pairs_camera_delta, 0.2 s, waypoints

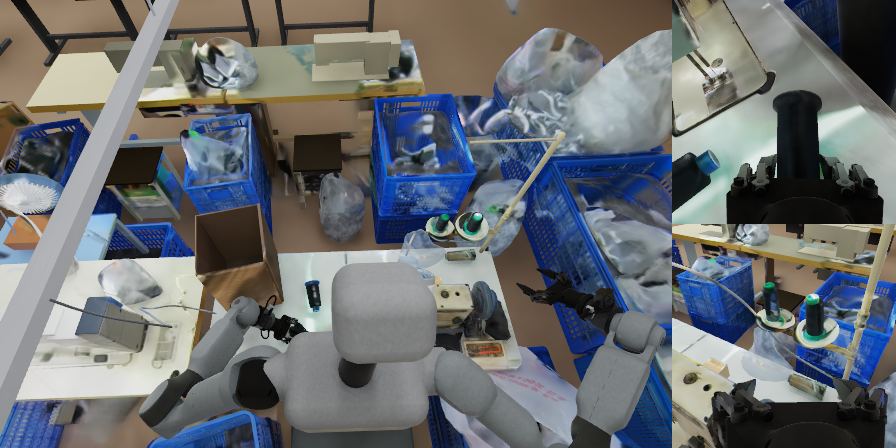R 606 167 1118, -41 -30 86, 85 -47 24, 89. L -135 432 1382, 64 47 61, -40 88 -26, 51. Camera 1421, -3 -53 -85

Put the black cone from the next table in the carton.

L: position x=-8 y=-19 z=-16 rotation rx=+3.1 ry=-4.0 rz=+1.8 grip=-41
